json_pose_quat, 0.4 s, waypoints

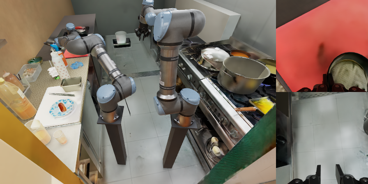R 602 67 306, 28 16 -95, 18 -98 -12, 28. L 813 817 99, 37 29 -88, 87 -44 22, 6. Camera -593 0 800, 72 7 -69, 7 -100 -2
{"right": {"position": [0.602, 0.067, 0.306], "rotation": [0.071, -0.983, -0.079, -0.147], "gripper": 0.028}, "left": {"position": [0.813, 0.817, 0.099], "rotation": [0.021, -0.815, -0.527, -0.240], "gripper": 0.006}}

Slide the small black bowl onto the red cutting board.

{"right": {"position": [0.602, 0.066, 0.306], "rotation": [0.070, -0.983, -0.078, -0.148]}, "left": {"position": [0.813, 0.816, 0.093], "rotation": [0.023, -0.814, -0.526, -0.246], "gripper": 0.000}}
